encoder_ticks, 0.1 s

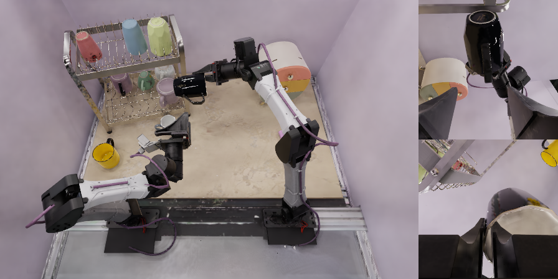R joints 25 120 127 -40 -44 105, 429 52 351, 25 88 -40, -70 -12 -70, 8. L joints -63 65 27 58 -65 -73, 261 91 310, 99 5 13, -14 2 99, 67. Camera -169 15 954, 49 -1 -87, 0 -100 1
2331,3409,3492,1590,1543,3247,8,1327,2782,2358,2703,1306,1218,67

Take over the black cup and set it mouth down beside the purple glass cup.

2332,3411,3491,1587,1545,3245,0,1421,2782,2466,2433,1435,1041,68
